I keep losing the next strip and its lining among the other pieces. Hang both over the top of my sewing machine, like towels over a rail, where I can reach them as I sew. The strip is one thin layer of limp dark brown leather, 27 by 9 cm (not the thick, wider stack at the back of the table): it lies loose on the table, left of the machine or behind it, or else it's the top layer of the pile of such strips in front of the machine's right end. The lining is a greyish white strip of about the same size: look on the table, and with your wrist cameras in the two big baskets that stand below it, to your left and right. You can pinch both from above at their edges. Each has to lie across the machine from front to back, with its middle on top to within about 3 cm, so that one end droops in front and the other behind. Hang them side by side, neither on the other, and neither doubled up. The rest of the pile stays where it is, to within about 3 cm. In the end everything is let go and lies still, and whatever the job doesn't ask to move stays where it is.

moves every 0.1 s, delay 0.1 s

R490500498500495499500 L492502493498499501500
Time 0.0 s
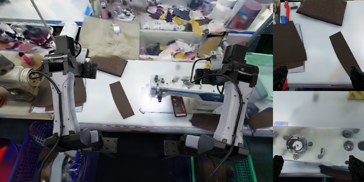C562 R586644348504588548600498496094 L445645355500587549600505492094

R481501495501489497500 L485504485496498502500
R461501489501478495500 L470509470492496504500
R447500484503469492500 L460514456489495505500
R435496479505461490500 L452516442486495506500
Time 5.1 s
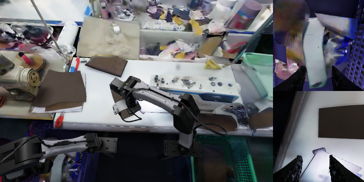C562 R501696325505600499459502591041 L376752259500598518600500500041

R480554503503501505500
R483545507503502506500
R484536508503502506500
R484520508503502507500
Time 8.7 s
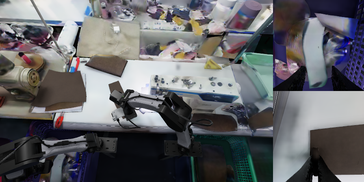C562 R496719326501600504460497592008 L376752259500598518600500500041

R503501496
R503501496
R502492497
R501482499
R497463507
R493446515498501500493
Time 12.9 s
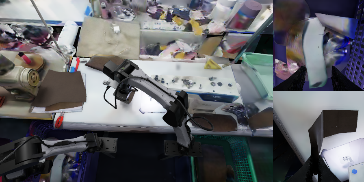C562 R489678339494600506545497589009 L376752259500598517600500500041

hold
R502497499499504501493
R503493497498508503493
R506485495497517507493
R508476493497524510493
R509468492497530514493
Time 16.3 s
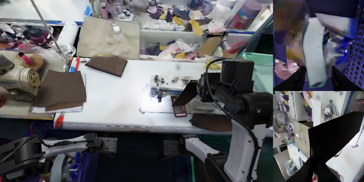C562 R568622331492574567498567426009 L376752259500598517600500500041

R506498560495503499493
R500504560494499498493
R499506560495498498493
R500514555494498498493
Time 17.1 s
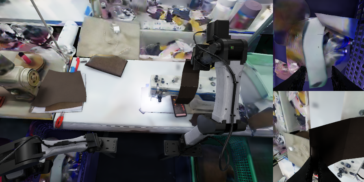C562 R571633365497587549494549413009 L376752259500598517600500500041

R501532537493498499493
R501531532493498499493
R501533529493498499493
R501534526493498499493
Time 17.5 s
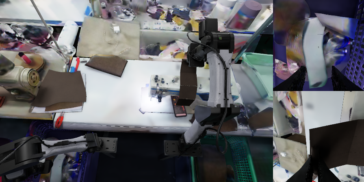C562 R571643373498592540494540408008 L376752259500598517600500500041

R501533524493498499493
R502533521493498499493
R502534520492498499493
R502532518493498499493
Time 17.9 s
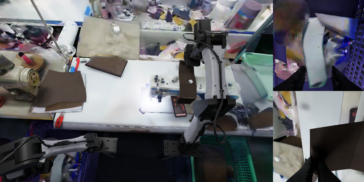C562 R571651378498594533494533406008 L376752259500598517600500500041

R502530516493498499493
R502523513495498500493
R502517510496499500493
R502513507497499500493
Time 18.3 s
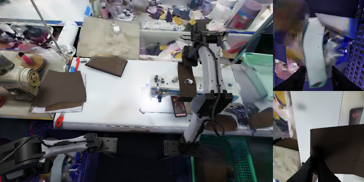C562 R571657381498596529495528404008 L376752259500598517600500500041

R502511506
R502511506
R502511506
R502509506
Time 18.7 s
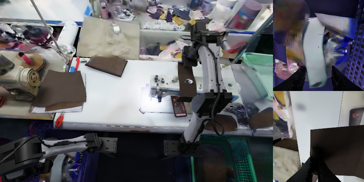C562 R571658382498596528495528404008 L376752259500598517600500500041

R500505504
R499500502
R499497501
R499496500
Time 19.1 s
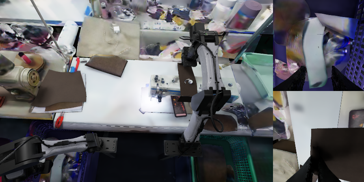C562 R572661383498597525495525403008 L376752259500598517600500500041

R499497500
R500497500
R500497500
R500497500
R500497500
R500497500
R500498500
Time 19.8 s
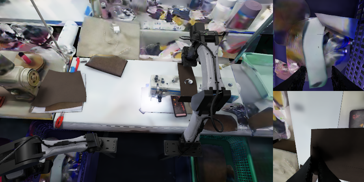C562 R572661383498597526496526403008 L376752259500598517600500500041

hold
hold
hold
hold
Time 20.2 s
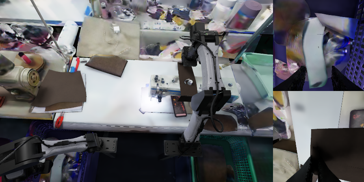C562 R572660383498597526496526404008 L376752259500598517600500500041

hold
R500499499500500500521 L501508496498500500500
R500499499500500500521 L503517492495500500500
R500489500503500500516 L505528486492499499500
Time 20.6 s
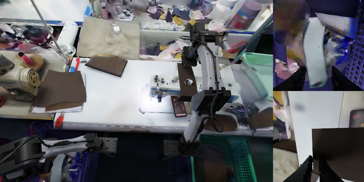C562 R572660383498597526496526404020 L375752258499599517600501500041

R500479500506500500500 L509537484490499498500
R506466493510493496500 L512542483490499497500
R513458485511486492500 L512542482489499498500
R522459475510478488500 L509542482490499499500
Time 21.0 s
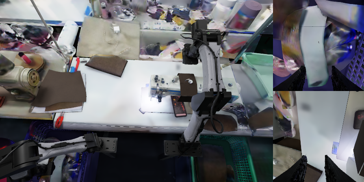C562 R572655384498595532499532405028 L376761254500600508600500501041

R528460469509472484500 L508542483492499500500
R529471464505468481500 L506538486494500500500
R528484462501465480500 L503533488496501500500
R527496462497463480500 L498520490497501501500
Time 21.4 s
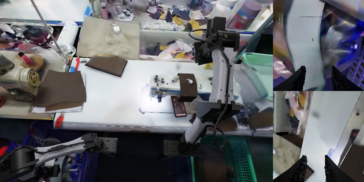C562 R582642377503590544526542413028 L380774250502600503600498503041

R528501464496462480500 L495511492497501502500
R526501464496461481500 L497505495
R525501463497460481500 L499504497
R523501463497460481505 L501504499
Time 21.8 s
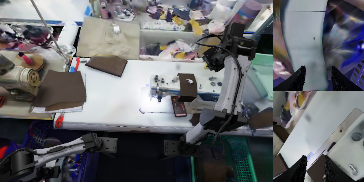C562 R593640367506590544559533426028 L378777249500600501600500503041

R522502463497459482505 L502504499
R522502464497459482500 L502504500
R521504464497458483500 L502503500
R519504466496459483500
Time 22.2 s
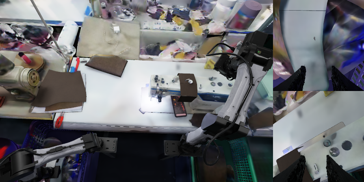C562 R605639355507589545587516454033 L379778248500600500600500502041

R516504467496460484500
R509503473497465488500
R504502478498471491500
R496501486499479495500
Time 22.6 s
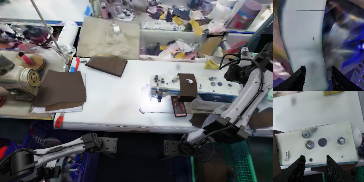C562 R613639346507589544598502482033 L379778248500600500600500502041

R490501492499486498500
R488501494499491501500
R488501494500495502500
R489501494500496503500
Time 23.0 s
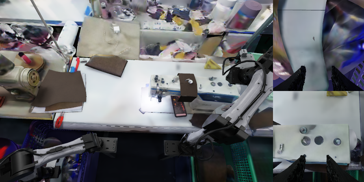C562 R613639346506589545600498491033 L379778248500600500600500502041

R489501494499497503500
R491502495499498503500
R493504495498499503500
R494505496497500503500
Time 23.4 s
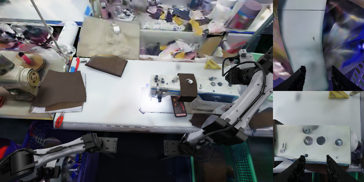C562 R612638345505588546600498494033 L379778248500600500600500502041

R496504496497500503500
R496503496498500502500
R496503496498501502500
R497503496498501502500
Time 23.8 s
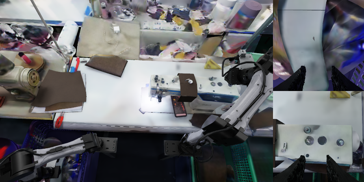C562 R611639345504589546600499494033 L379778248500600500600500502041

R497501496
R497501496
R497501496
R497501496
R498501496
R498502497
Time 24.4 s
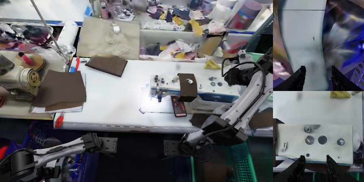C562 R611639345504589546600499494033 L379778248500600500600500502041

R498502497
R498502497
R498502497
R498502497
R498502497 L499508500
R498502497 L498515500
R498502497 L498523500
R498502497 L499525500
R498502497 L498521500
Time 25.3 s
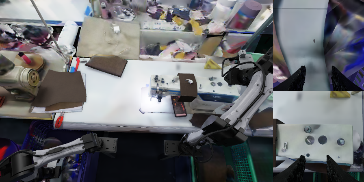C562 R611639345504589546600499494033 L378784248501600501600499502041

R497502497 L497516500
R497502497 L497512499
R498502497 L497510500
R498502497 L498507500
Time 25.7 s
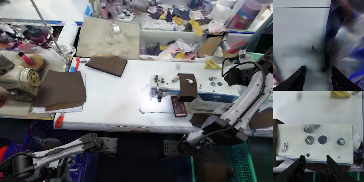C562 R611639345504589546600499494033 L378788248501600501600499502041

R498502497 L499505500
R497502497 L499504500
R497502497 L499504501
R497502497 L500504501
R498502497 L500504501
R498502497 L500504500
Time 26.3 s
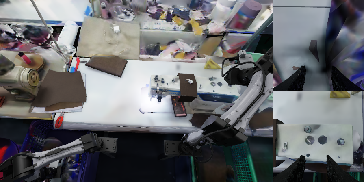C562 R611639345504589546600499494033 L378788248501600501600499502041

R498502497 L500503500
R498502497 L500503500
R498502497 L500503501
R498502497 L500503501
R498502497 L501503501
R498502497 L501503500
R498502497 L501503500
R498502497 L501502501
R498502497 L501502501
R497502497 L501502501
R497502497 L501503500500500500460
R498502497 L501502500500500500460
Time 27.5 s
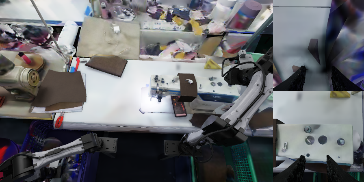C562 R611639345504589546600499494033 L378788248500600500600500502029

R498502496 L502502501501500500483
R498502497 L502501502501500499493
R497502497 L502500502501500499493
R497502497 L502500502501500499493
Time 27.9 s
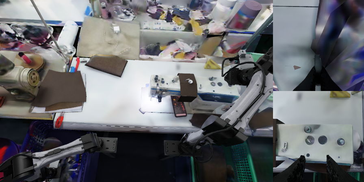C562 R611639345504589546600499494033 L377789248499600499600501502009

R498502497 L502500501
R498502496 L502500502
R498502497 L502491502
R497502497 L502482502
R497502497 L502468502
R498502497 L502454502
R498502496 L500434500
R498502496 L494419497
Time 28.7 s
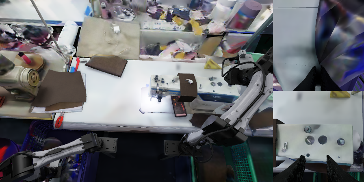C562 R611639345504589546600499494033 L379782248501600500600499502009

R497502497 L495412498
R497502497 L501412501
R497502497 L508418505502500497493
R498502496 L514424508503500496493
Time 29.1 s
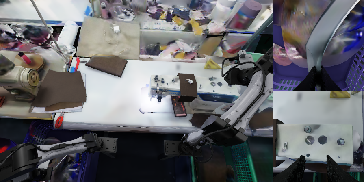C562 R611639345504589546600499494033 L374757246496600497600504502009

R498502497 L516439509503500495493
R498502497 L515450509503500495493
R497502497 L513467508503500496493
R497502497 L509477506502500497493
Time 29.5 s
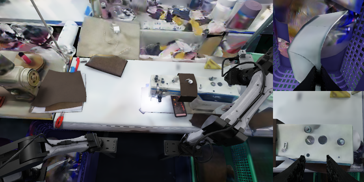C562 R611639345504589546600499494033 L376745246499600499600501502009

R498502497 L504480503
R498502497 L500480501
R498502497 L498481500
R497502497 L497481500
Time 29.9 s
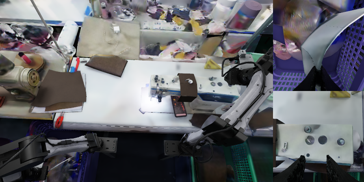C562 R611639345504589546600499494033 L379744248503600500600497502009

R498502497 L496482499
R498502497 L496487499
R498502497 L498494500
R497502497
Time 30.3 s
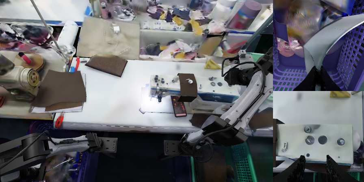C562 R611639345504589546600499494033 L377739247500600499600500502009

R497502497 L501501502
R498502497
R498502496
R498502497
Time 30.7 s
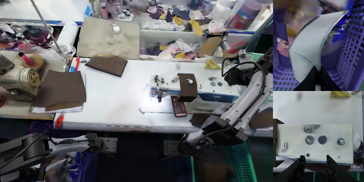C562 R611639345504589546600499494033 L378739247501600500600499502009

R497502497
R497502497
R498502497
R498502497
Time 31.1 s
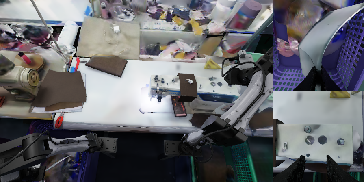C562 R611639345504589546600499494033 L378739247501600500600499502009

R497502497
R497501497
R497502497
R498502497
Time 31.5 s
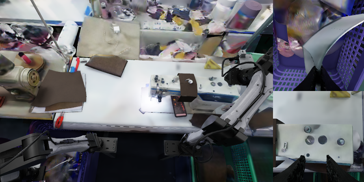C562 R611639345504589546600499494033 L378739247501600500600499502009

R498502497
R498501497
R497502497
R497502497
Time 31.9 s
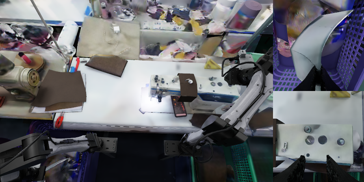C562 R611639345504589546600499494033 L378739247501600500600499502009

R497501497
R498501497
R498502497
R498501497
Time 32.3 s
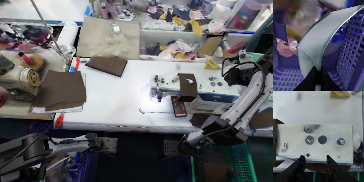C562 R611639345504589546600499494033 L378739247501600500600499502009

R497501497
R497501497
R497501497
R498501496
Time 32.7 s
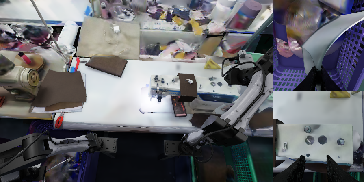C562 R611639345504589546600499494033 L378739248501600500600499502009

R498502496
R497502496
R497502497
R497502497
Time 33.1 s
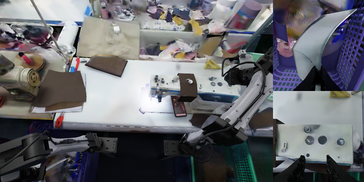C562 R611639345504589546600499494033 L378739247501600500600499502009

R497502496
R497502496
R497502496
R497502497
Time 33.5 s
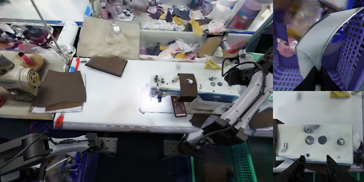C562 R611639345504589546600499494033 L378739247500600500600500502009

R497502497
R497502497
R497502496
R497502496
R497502496
R497502497
R497502497
R497502497
R497502496
R497502496
R497502496
R497502497
R497502497
R497502496
R498502496
R497502497
R497502497
R497502497
R498502496
R497502497
R497502497
R497502497
R498502496
R497502496
R497502497
R497502497
R497502497
R498502496
R498502497
R497502497
R497502497
R497502497
R498502497
R497501497
R497502497
R497502497
R498502496
R498501496
R498501497
R497501497
R497501497
R497501497
R498501497
R498501497
R497501497
R497501497
R497501497
R498501497
R498501497
R498501497
R497501497
R497501497
R497501497 L500491500
R498501496 L500482500
R498501497 L500464501
R497501497 L501447503
R497501497 L500430503501499499493
R497501497 L501420504
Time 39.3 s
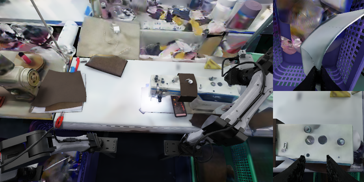C562 R611639345504589546600499494033 L377730247498600499600502502009

R498501496 L507417510502498497493
R497502496 L513419516504498496493
R497502496 L517423528505498496493
R497503497 L519425536506498497493
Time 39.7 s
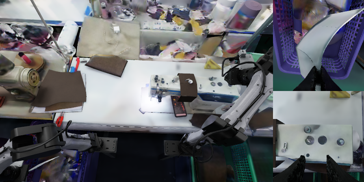C562 R611639345504589546600499494033 L374704248493600497600507502009

R497502497 L520431548507498498493
R497503497 L521435555507498500493
R497503496 L521444563507497502493
R497503496 L521450567508496504493
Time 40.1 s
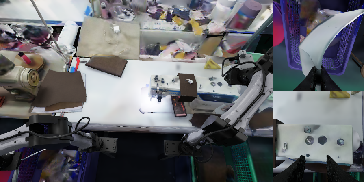C562 R611639345504589546600499494033 L376680264489599501599511500009

R497502496 L520455570508496505493
R497502497 L517458569508495507493
R497503497 L518461569508494507493
R497502496 L520462567509493506493
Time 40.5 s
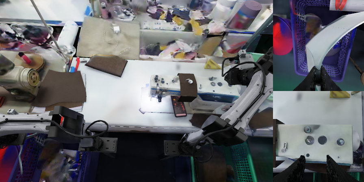C562 R611639345504589546600499494033 L382668288481598507598519497009

R497502496 L524463565510493505493
R497503496 L527463564510492505493
R497503497 L533465561511493503493
R497503497 L537466559511493501493
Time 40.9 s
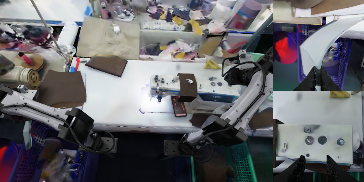C562 R611639345504589546600499494033 L391658312476596516597525497009

R497502497 L541468553512492499493
R497502496 L545470551512492498493
R498502496 L550473546513492496493
R497502496 L552473544513493495493
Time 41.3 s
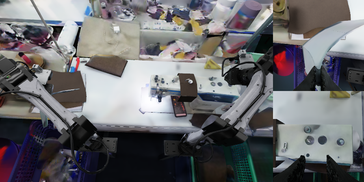C562 R611639345504589546600499494033 L408650331479594528597523497009

R497502497 L555474539513493494493
R497503497 L557475538512493493493
R497502496 L559477534511493492493
R497502496 L560478531511493491493
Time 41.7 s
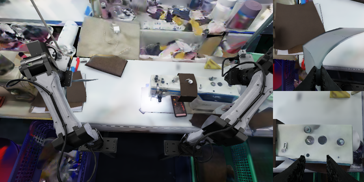C562 R611639345504589546600499494033 L431644344489592538599514494009

R497502496 L561481527509493490493
R497502497 L562483525507493489493
R497502497 L563485522505493488493
R497502497 L564489521503493487493
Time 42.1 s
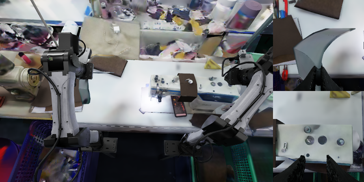C562 R611639345504589546600499494033 L455639350502590544599503490009

R497502496 L566492518501493487493
R497502496 L567492516501494486493
R497502496 L568492516501494486493
R497502496 L568492516501495486493
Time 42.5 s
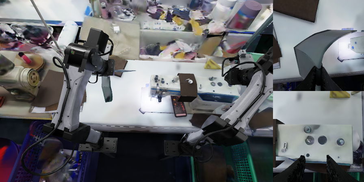C562 R611639345504589546600499494033 L480638351515590541598489486009

R497502497 L568495518501495487493
R497502497 L568498519501495488493
R497502496 L566502520500495489493
R498502496 L566505521500495490493
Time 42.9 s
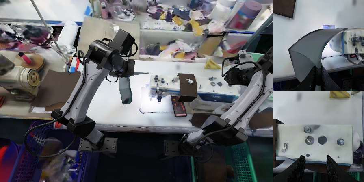C562 R611639345504589546600499494033 L501640350524591534597480485009

R497502496 L563509520500495492493
R497502497 L561512518499495493493
R497502497 L560513517499495494493
R497502496 L559514517499495494493
